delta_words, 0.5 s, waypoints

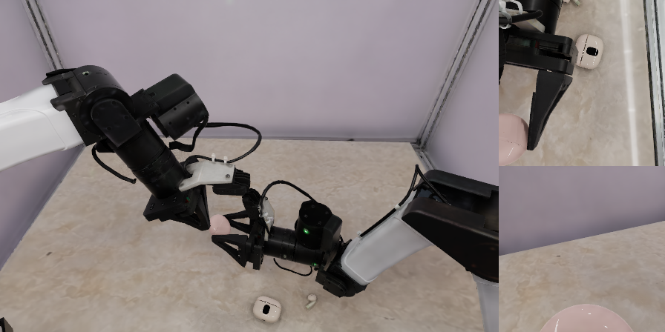R -51 509 393, -96 1 28, 28 11 95, 49. L -75 402 325, 44 90 -7, -8 -3 -100, 0. Camera 657, 0 66 75, 100 0 0

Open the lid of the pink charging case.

R right 11 up 43 near 68 tipaway 7 ccw 11 tipleft 9 close 11 L right 4 up 5 away 2 tipaway 1 ccw 1 tipright 1
